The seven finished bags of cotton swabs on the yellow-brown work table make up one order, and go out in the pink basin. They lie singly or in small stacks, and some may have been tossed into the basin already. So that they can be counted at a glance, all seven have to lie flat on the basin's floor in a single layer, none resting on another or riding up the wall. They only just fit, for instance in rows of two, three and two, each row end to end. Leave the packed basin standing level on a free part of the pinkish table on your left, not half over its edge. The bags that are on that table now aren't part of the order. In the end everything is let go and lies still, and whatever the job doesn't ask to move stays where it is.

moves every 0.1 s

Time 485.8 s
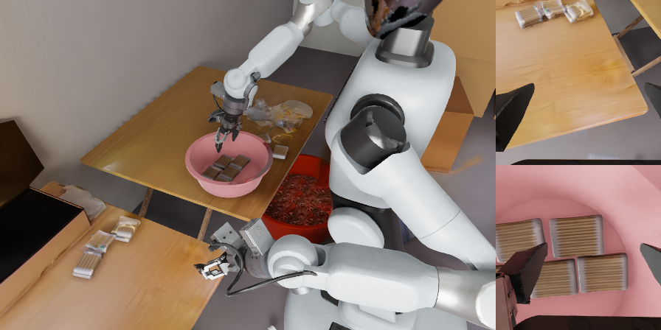C541 R479733543482598513561501579085e560610570 L475705401438558553564497577098e609656340

R529450526492521497500
R539469537492524496500
R542482544493525497500e557519517
R547503547494525495500e559538513
R545516544493525496500
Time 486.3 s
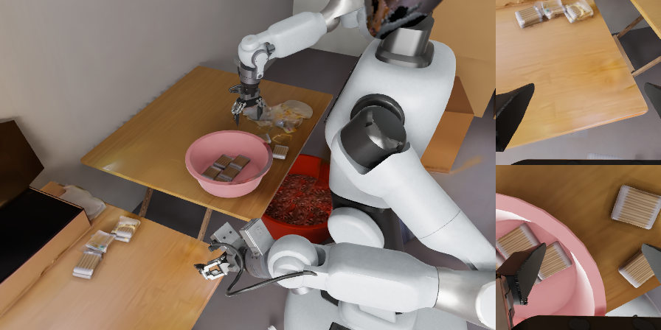C541 R503722565495600504591503542088e589617579 L475705401438558553564497577098e609656340

R539530539494522497500
R535539537495519497500
R522538521496511498500
R510531510498506499500
R502516502e501515497
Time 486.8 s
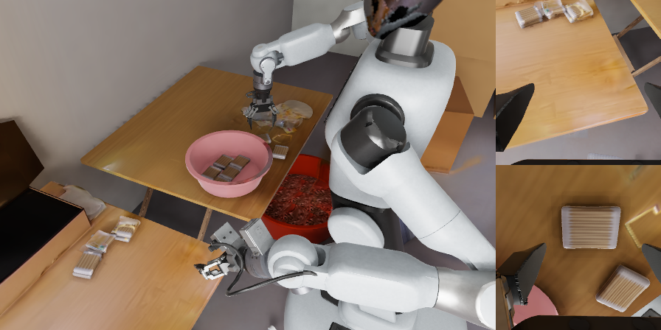C541 R516738577499600499598501520088e600627579 L475705401438558553564497577098e609656340

R500506500e502512498
R498500498
R498499499
hold
hold
R499509498
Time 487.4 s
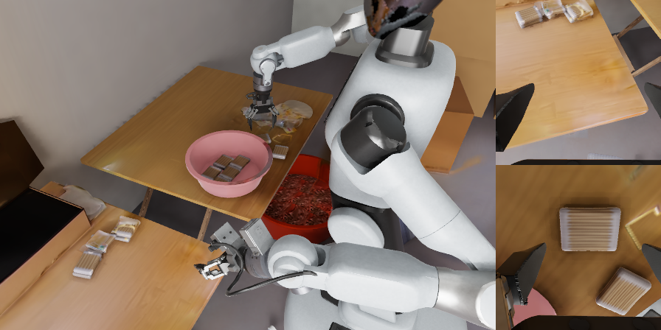C541 R516739577499600499598502520088e600630578 L475705401438558553564497577098e609656340

R499518498
R500524499
R501526501e498522494
R501522501e501523494
R501517499
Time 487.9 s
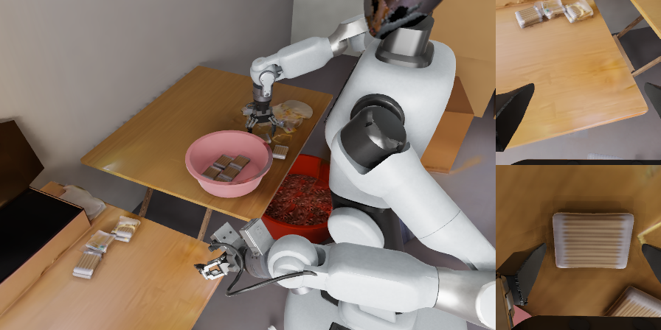C541 R516750576499600499598501520088e599637577 L475705401438558553564497577098e609656340

R499507500500501500468
R499502500500500500468
R499500500500500500477
R500500501500500500488
R500500501500500500489
R499500501500500500489
R499490501
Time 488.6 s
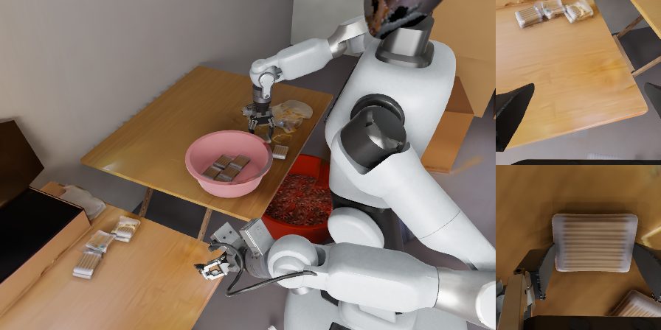C541 R516751576499600499598501520069e598638576 L475705401438558553564497577098e609656340

R500479500
R498459495500496501490e513496502
R496446490500491501490e513495502
R490443475499485502490
R488446463499482502490
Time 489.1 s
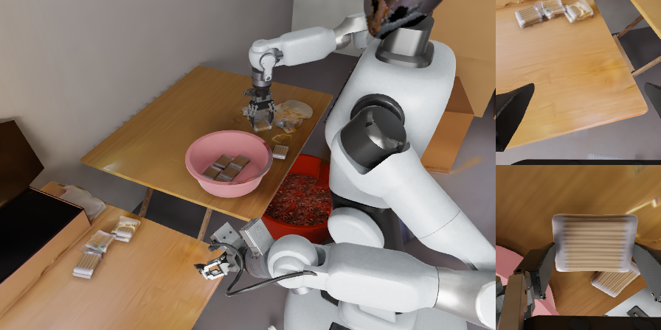C541 R514729571500600498594501534069e601635577 L475705401438558553564497577098e609656340

R486459450500479501490
R484470443500477501490
R484488434499476501490
R485500435500477500490
R488517438500478499490
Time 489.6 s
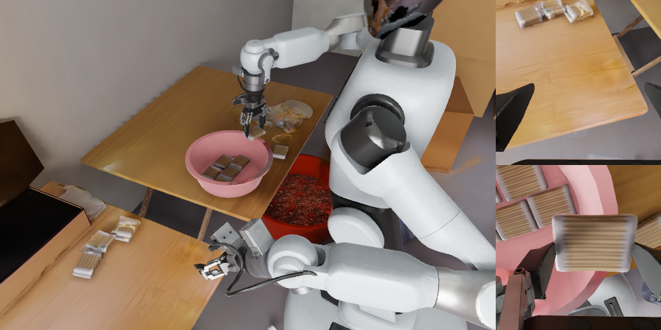C541 R506721542500600499573501568069e589636576 L475705401438558553564497577098e609656340

R487527442499479500490
R493541455499483500490e471510489
R495549466500486499490e475509490
R500542486501492498490
R501531492500496499490
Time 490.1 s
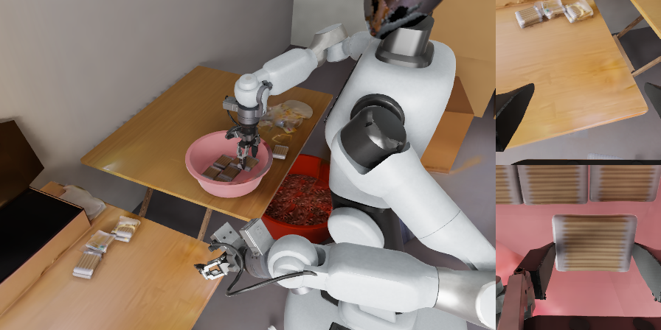C541 R501740524500600498555501584068e576643570 L475705401438558553564497577098e609656340

R501516500
R502505498e498496501
Re498494502
hold
hold
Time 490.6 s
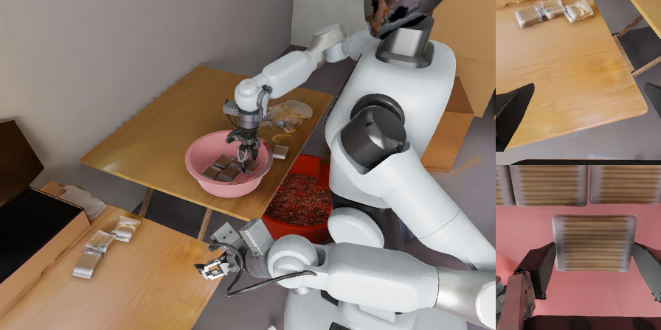C541 R501743524500600499554501584068e576643570 L475705401438558553564497577098e609656340

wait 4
R500506499
R501512499
R501514500
R500512500e494496500
R498511501e493493500
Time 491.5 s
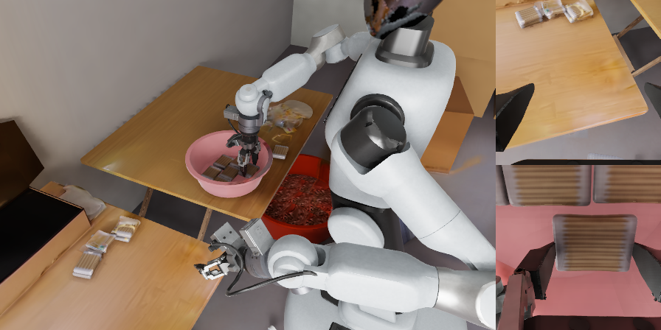C541 R501748523500600498554502584068e575643570 L475705401438558553564497577098e609656340

R498510503
R499507502500500500514
R499503501500500500508
R500501501500500500505
hold
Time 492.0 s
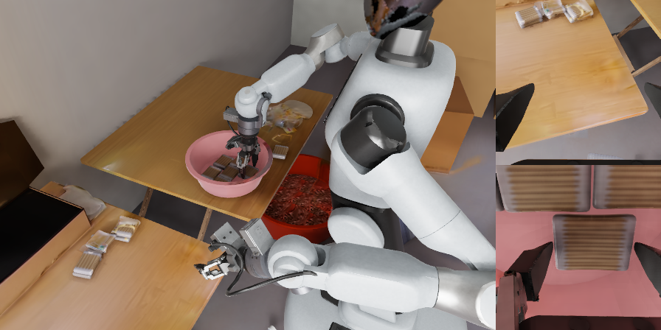C541 R501749524500600498554502584076e574643570 L475705401438558553564497577098e609656340

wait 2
R500490501
R500479501
R501459502500498500512
R504445504500495500512
R512442515500493501509
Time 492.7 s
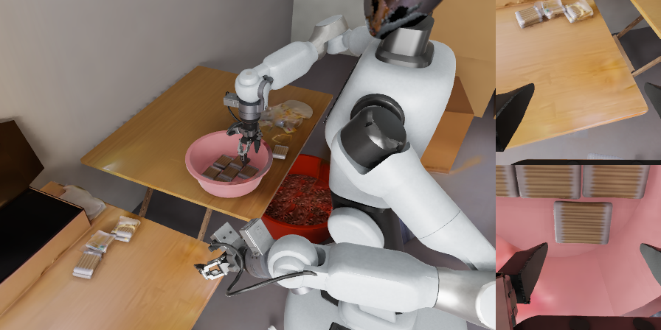C541 R504733526501600498551501586086e578635573 L475705401438558553564497577098e609656340

R521446524500492501500e532460518
R533465536501492501500e546463518
R540480541501491501500
R547503543500491500500
R543516541500491500500
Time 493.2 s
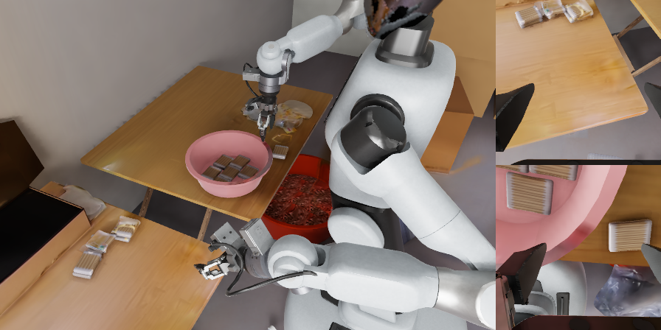C541 R519721543499600497537503593087e598617580 L475705401438558553564497577098e609656340

R544533540501492498500e512436499
R545545541501493498500e512465498
R535542529501497497500
R517531512
R502514503
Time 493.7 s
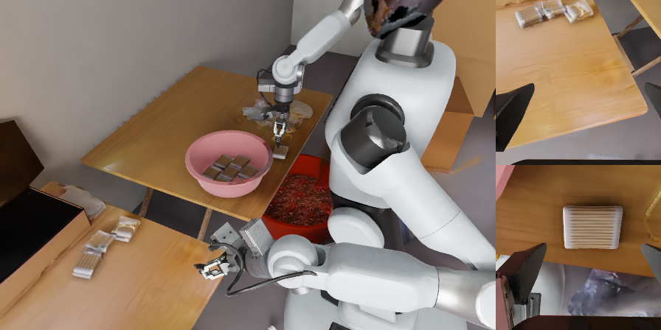C541 R532738555501600498530502596087e601604580 L475705401438558553564497577098e609656340

R501505501e493496499
Re495495499
hold
hold
hold
R499509500
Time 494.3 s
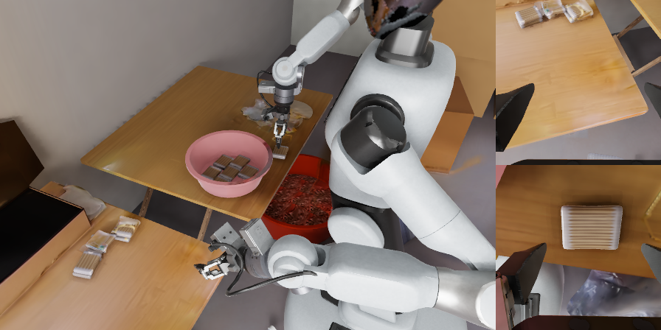C541 R532739555501600498530502596087e598603580 L475705401438558553564497577098e609656340

R499518501
R500524501
R500526501e476501498
R501521501e476497497
R502516503
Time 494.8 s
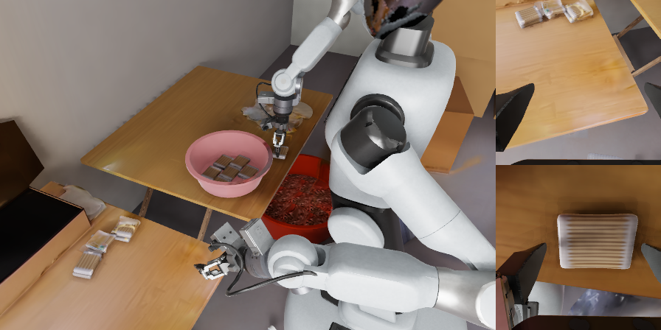C541 R532749555501600498530502595087e590605579 L475705401438558553564497577098e609656340

R501508503501500500469
R501503500500500500469
R500500500500500500478
R500500500500500500489
R500500500500500500489
R500500500500500500489
R500488500
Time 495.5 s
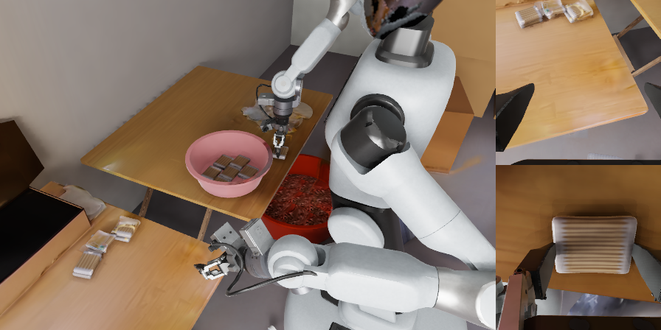C541 R532750556501600498530501595068e590604579 L475705401438558553564497577098e609656340

R500476500
R497456496500501500490e515473498
R495441493500503500490e519466497
R484437483500504501490
R478440474500505501490
